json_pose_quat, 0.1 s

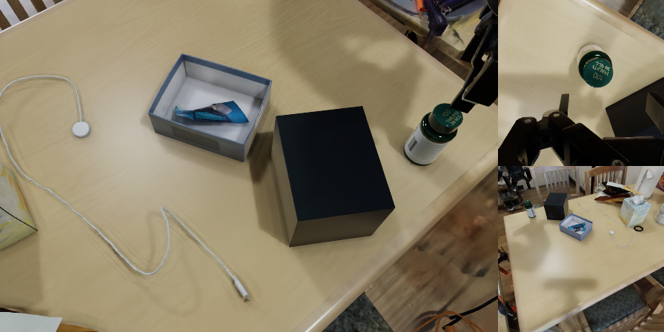R 410 341 173, 2 0 -100, 91 42 2, 77. Camera 819 393 567, -31 -33 -89, -73 68 1
{"arm": {"position": [0.410, 0.341, 0.173], "rotation": [0.008, 0.538, 0.843, 0.006], "gripper": 0.077}}

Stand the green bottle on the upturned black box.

{"arm": {"position": [0.413, 0.342, 0.168], "rotation": [0.000, 0.532, 0.847, -0.003], "gripper": 0.078}}
